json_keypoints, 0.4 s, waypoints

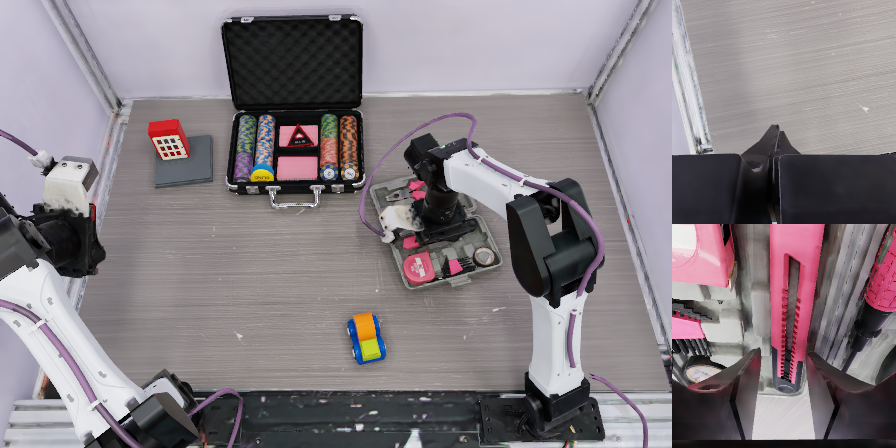R 358 -184 34, -2 -2 -100, 95 31 -2, 33. L 201 390 275, 66 -10 -75, -16 -99 -1, 0. Camera -156 19 971, 49 2 -87, 0 -100 -2
{"right": {"points": [360.0, -182.1, 154.3, 332.4, -192.3, 34.9, 383.3, -175.8, 33.8]}, "left": {"points": [122.5, 401.8, 364.9, 199.9, 379.7, 275.3, 203.0, 399.5, 275.4]}}

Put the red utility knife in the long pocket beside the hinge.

{"right": {"points": [356.6, -167.1, 175.8, 326.7, -177.8, 56.3, 383.4, -159.4, 55.4]}, "left": {"points": [122.4, 401.7, 364.8, 199.8, 379.5, 275.4, 203.0, 399.2, 275.4]}}
